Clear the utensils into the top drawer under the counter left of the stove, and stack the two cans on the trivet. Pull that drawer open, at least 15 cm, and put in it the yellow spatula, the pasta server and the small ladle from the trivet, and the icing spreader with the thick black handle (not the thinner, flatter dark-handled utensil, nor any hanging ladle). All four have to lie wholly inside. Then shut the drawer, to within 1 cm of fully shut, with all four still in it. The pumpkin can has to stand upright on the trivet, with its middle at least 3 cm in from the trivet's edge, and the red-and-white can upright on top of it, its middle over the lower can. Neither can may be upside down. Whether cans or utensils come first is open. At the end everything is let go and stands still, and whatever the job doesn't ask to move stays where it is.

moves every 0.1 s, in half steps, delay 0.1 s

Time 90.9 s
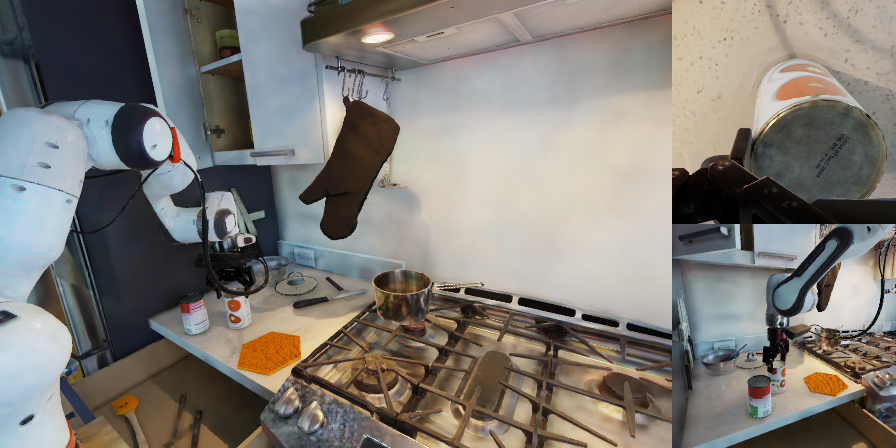C514 R409621491497600501400497506088e405492389

R512514511497500494460
R511512509497500494460
R509512508499502495460
R503512506499502497460
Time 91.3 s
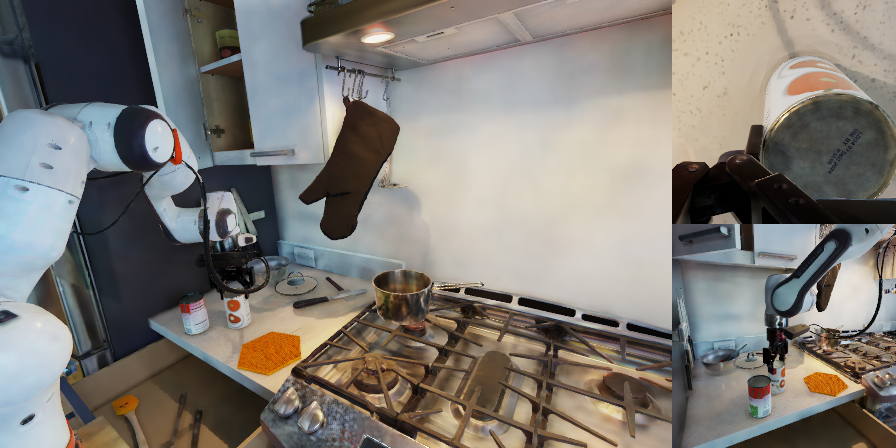C514 R410621492499600500400499506075e405492390

R502512504499502497460
R503512502500500500460
R503512499
R503512499
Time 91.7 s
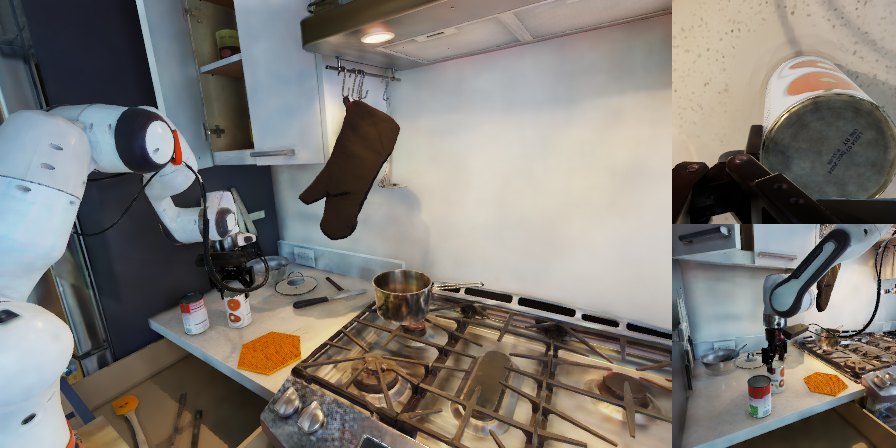C514 R410621492500600500400500507075e404493391

R504512498
R504512498
R502494497
R503474495
R503448495
R503422495
R502424497
R500432496
R495446493
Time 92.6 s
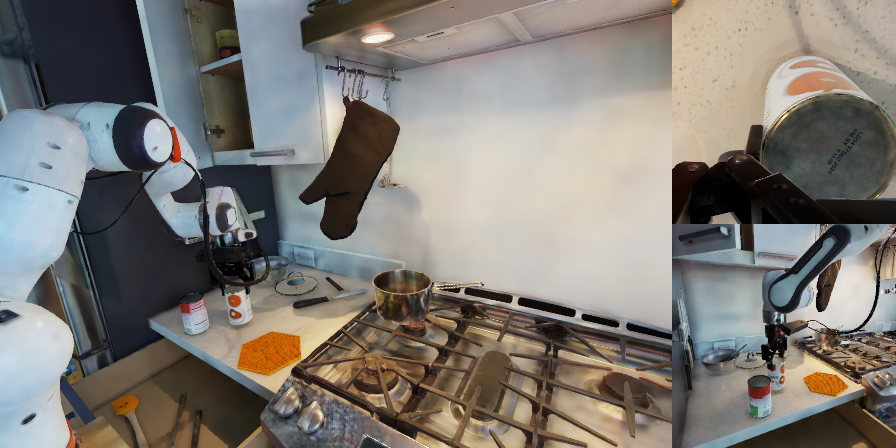C514 R411617493501600499400501507075e404492390

R493460489
R492470491
R493480489
R497492489
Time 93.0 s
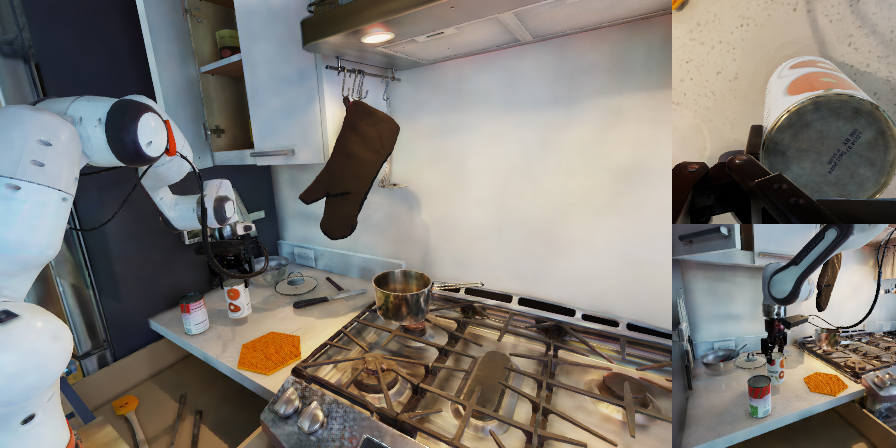C514 R410612493500600500400500507075e403490388

R499500490
R500504496
hold
R500502504
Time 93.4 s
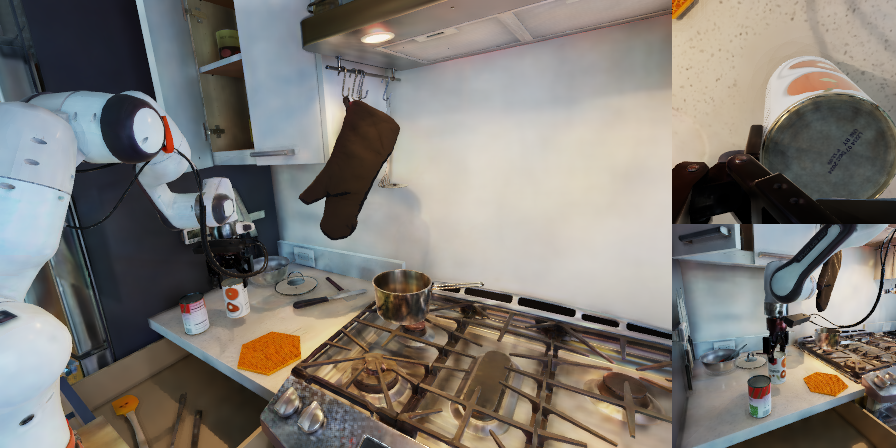C514 R410611491500600499400500506075e403489386

R499500506
R500500507
R500500507
R500500507
R500500507
R500500504
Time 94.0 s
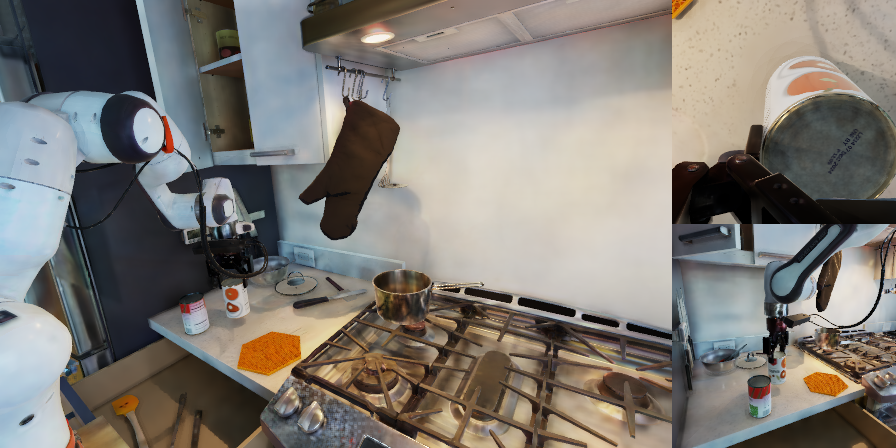C514 R410611491499600500400499506075e403489386

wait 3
R515504481500504500490
R532504461500508500490
R560506424500514500490
R582506393498516499490
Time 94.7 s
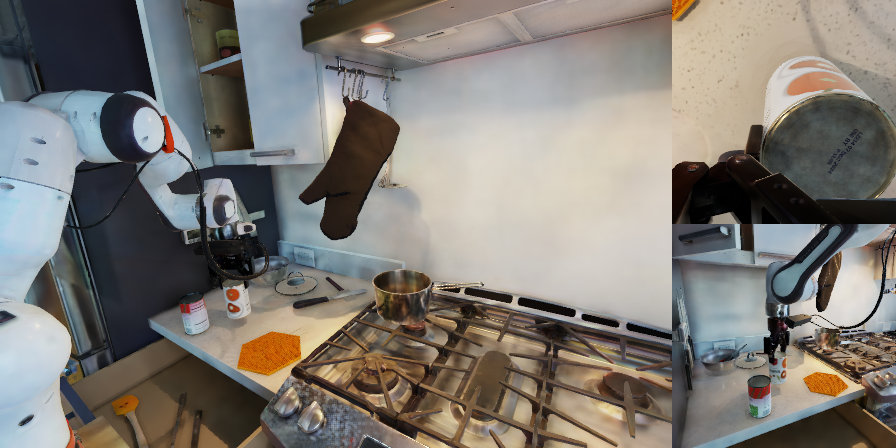C514 R412612490499600500400499508075e404488385

R600504366499520497490
R609502350499520497490
R605500346499522497490
R600498345499520497490
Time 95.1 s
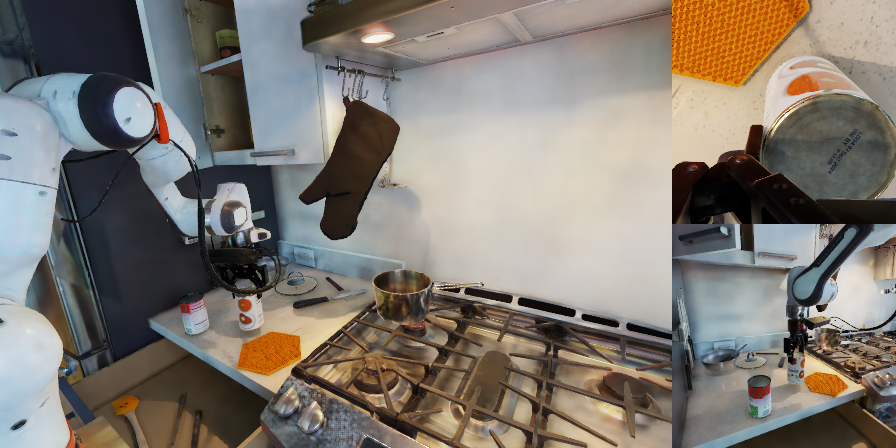C514 R427614474498600500402498519075e406483377

R581500367501518498490
R566502388502514497490
R540512422502510497490
R523520448
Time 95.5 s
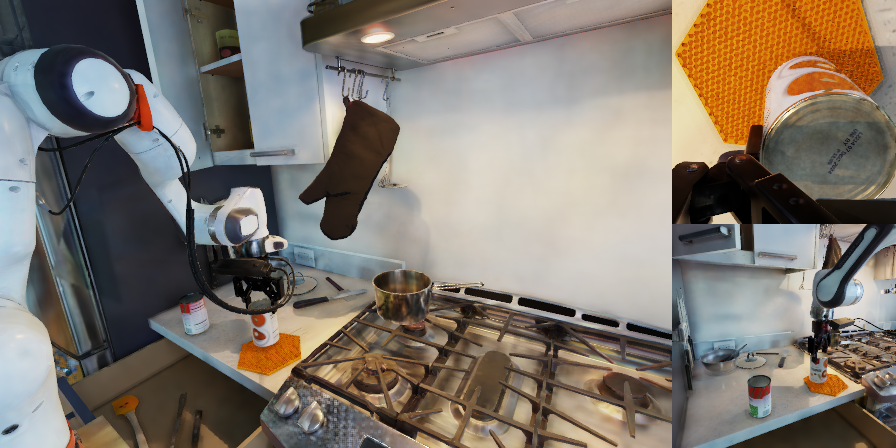C514 R441615455499600500404499528075e406478369

R509526473
R503528486
R503520495
R504514500
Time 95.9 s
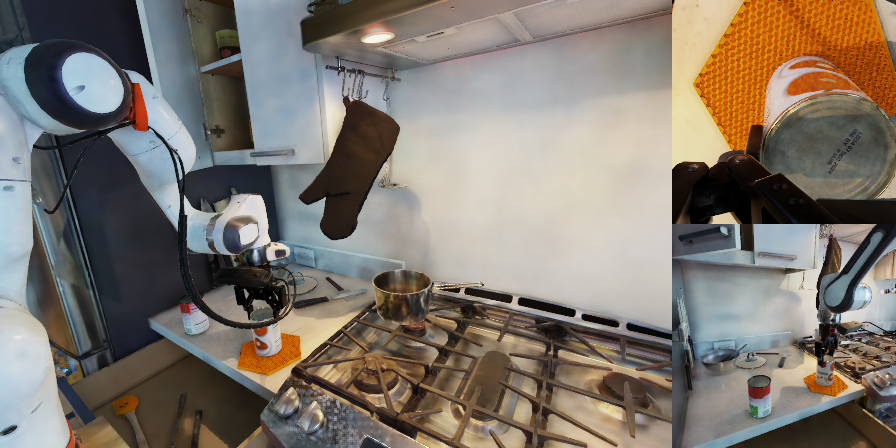C514 R442619450499600500405499530075e406478367

R506510501
R506510501
R506510501
R506510501
R506510501
R506510501
R502510501500500500514
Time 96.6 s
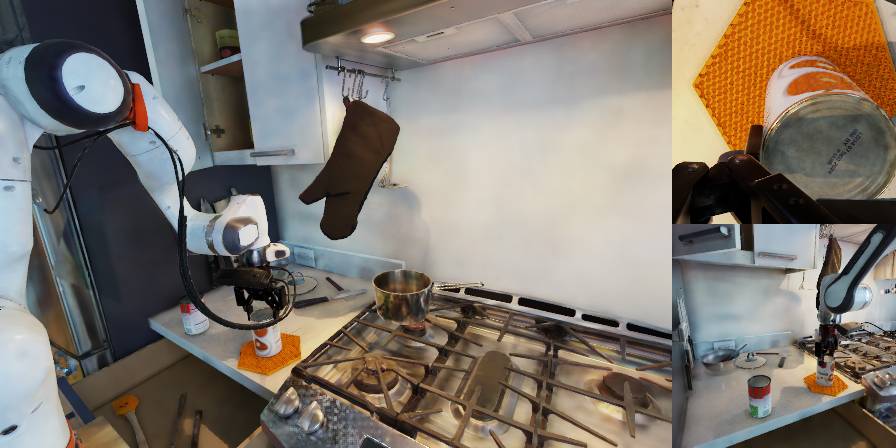C514 R442619450500600500405500530075e406478367

R500508500500500500513
R500506500500500500513
R497506498497498501506
R493476496
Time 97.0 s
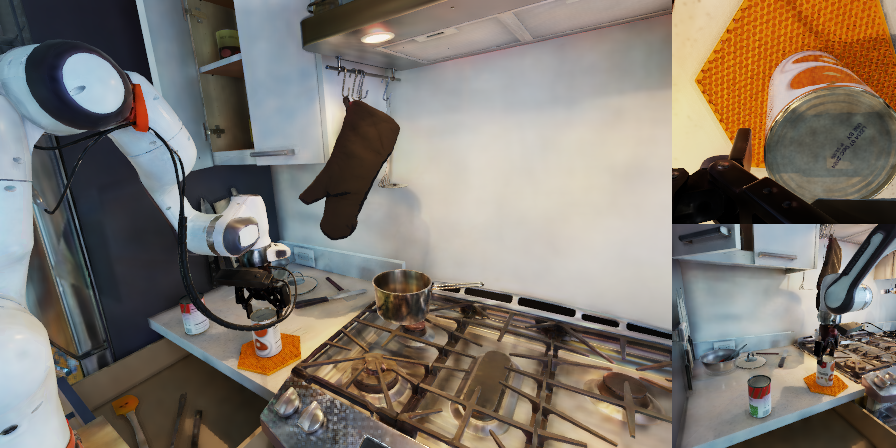C514 R443619451500600502405500530088e406478367

R493448496
R476422502
R458402506496496502500
R410422524495488504500
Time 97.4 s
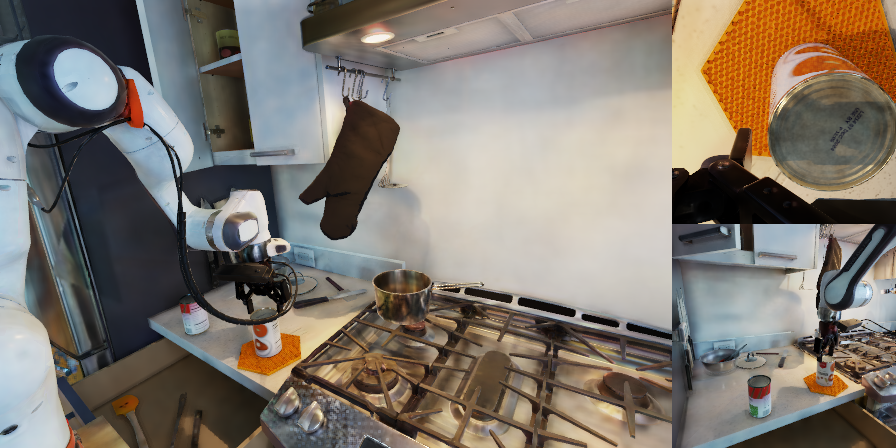C514 R443614452501600502404500529088e404477365

R370448538494480503500
R339476548494476503500
R329494554493476505500
R332498556492478502500
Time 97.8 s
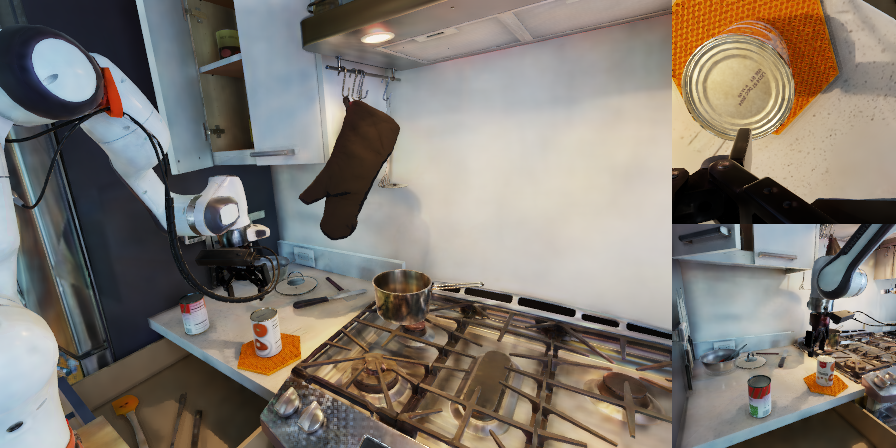C514 R427607459501600504402500519088e398474363

R340500558492478502500
R345504561490478501500
R349508563491478499500
R355510564489478498500
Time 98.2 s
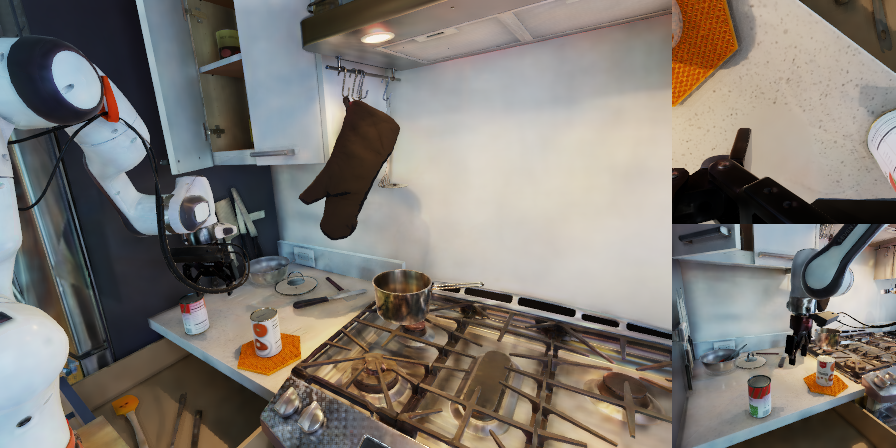C514 R402606468499600504400499505088e395475366

R358510564489478498500
R386510554489482498500
R411508543491488499500
R450508527492494498500
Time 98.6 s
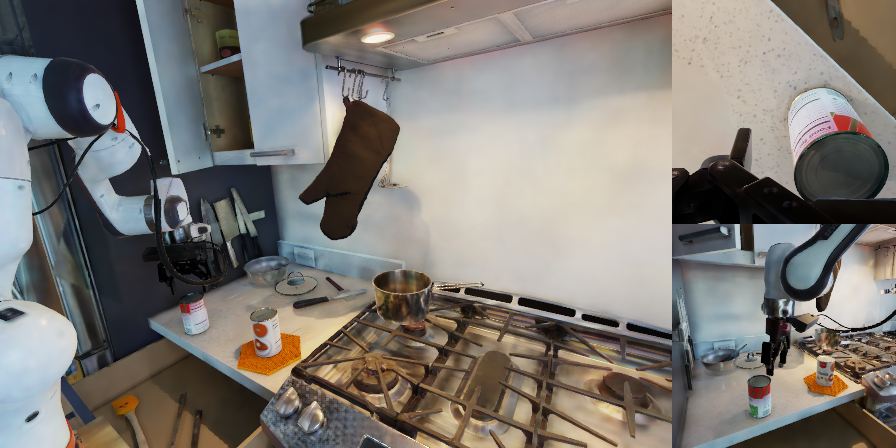C514 R381606477499600504400499493088e393478373

R479506513490498497500
R495504504490502497500
R498502499490502497500
R499500497493502496500
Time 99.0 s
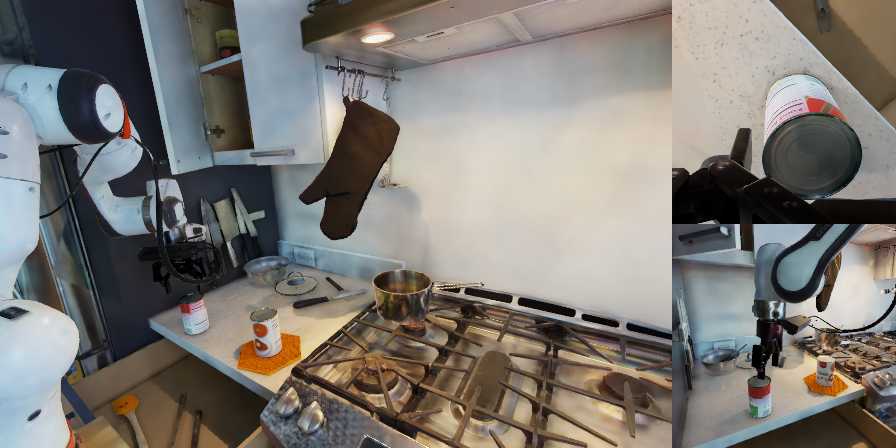C514 R376607480498600503400498490088e393480376

R499500495493502496500
R499500495493502496500
R498500496494502499500
hold
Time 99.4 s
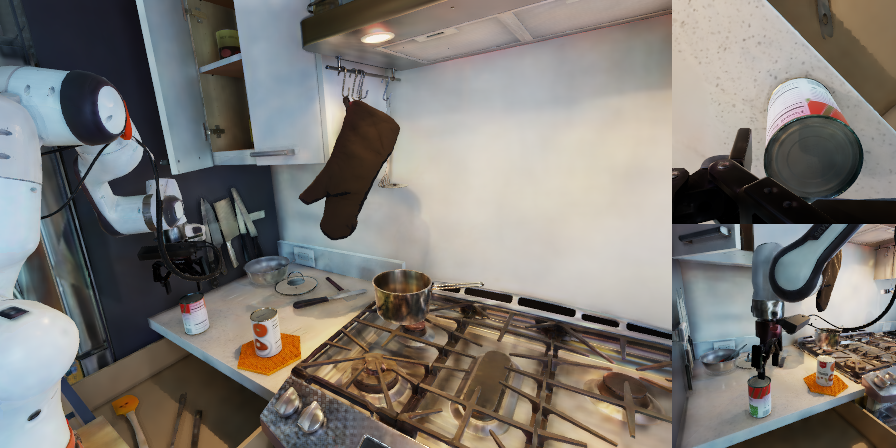C514 R377607479500600501400500491088e393481377

hold
hold
hold
hold
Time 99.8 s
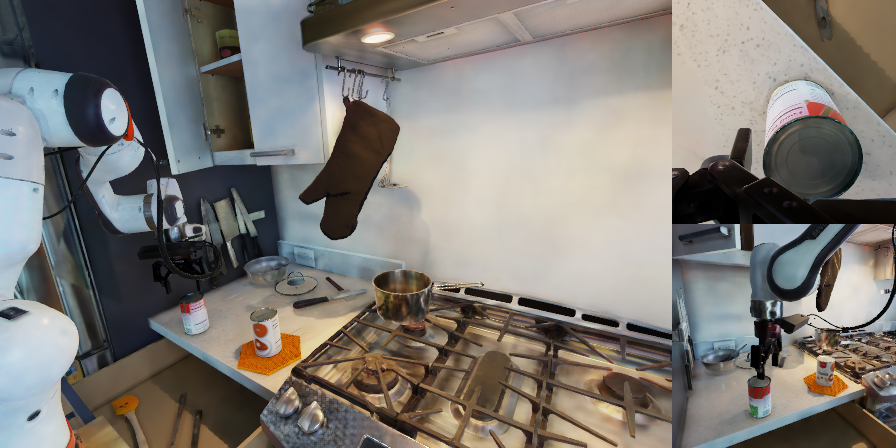C514 R376607479500600500400500492088e393481378

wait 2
R498518499
R500538500
R500562500
R498580503
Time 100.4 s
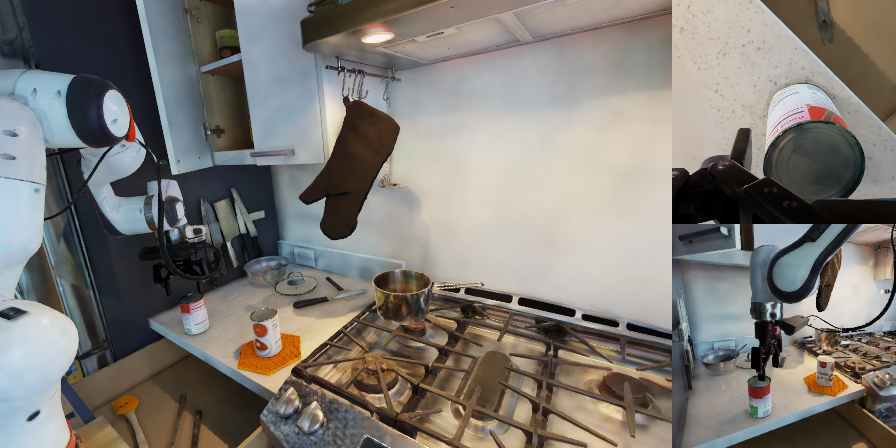C514 R377609479500600498400500491088e394482379

R496578519
R498570531
R498546547
R497528561507502500500
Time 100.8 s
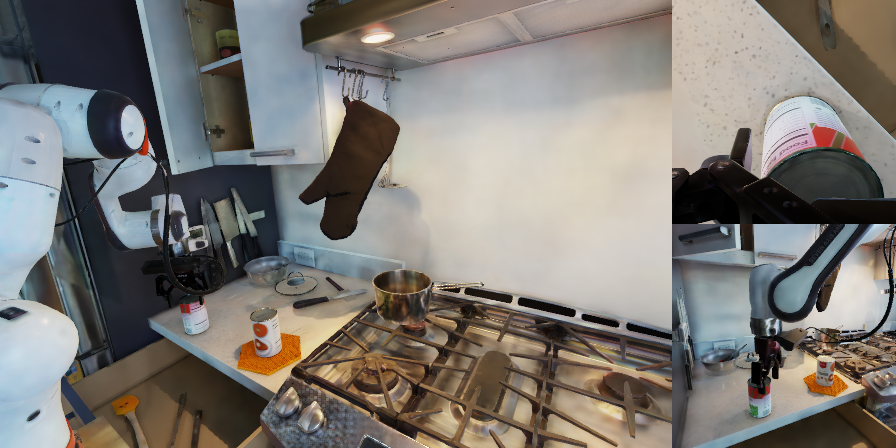C514 R376620479499600497400499491088e395486385

R495514562507502500500
R496510555
R496508539
R500508523
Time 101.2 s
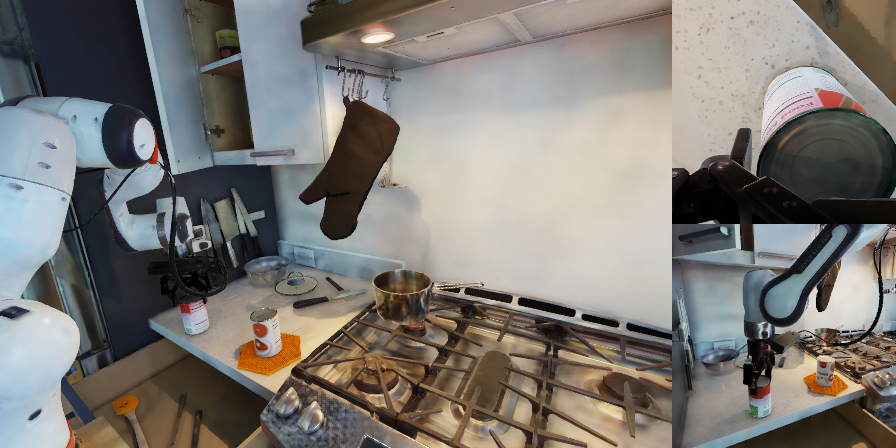C514 R376622487499600499400499492088e396490389

R502506513
R503504506
R504504505499500497460
R502504504499500497460
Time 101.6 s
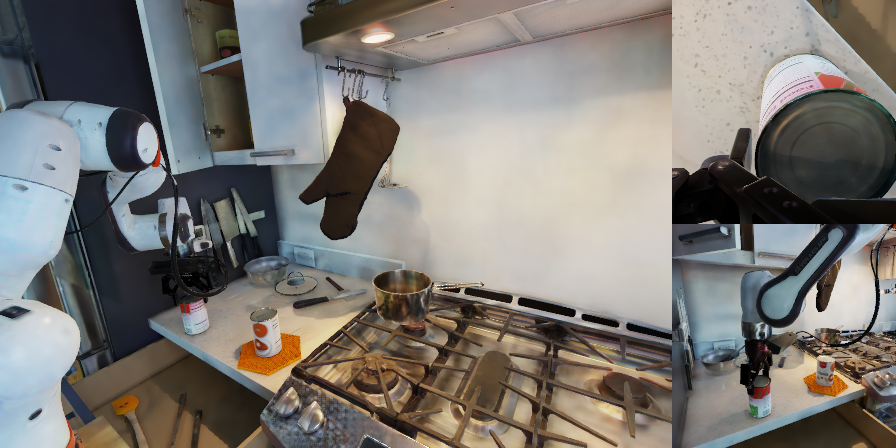C514 R375622488498600500400498492086e396491391

R501504503499500497460
R500502500499500497460
R500502500500500500460
R500504500500500500460
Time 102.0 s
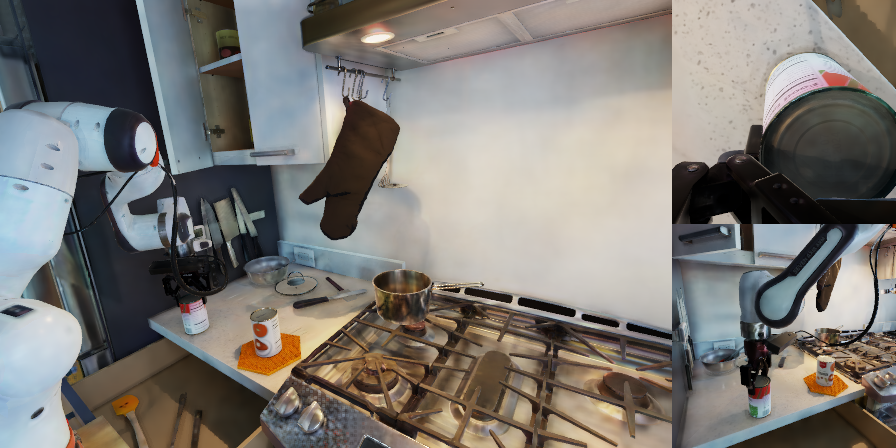C514 R375622489500600500400500492075e395491391

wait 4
R502484497
R501466494
R501440494
R501414494
R500414496
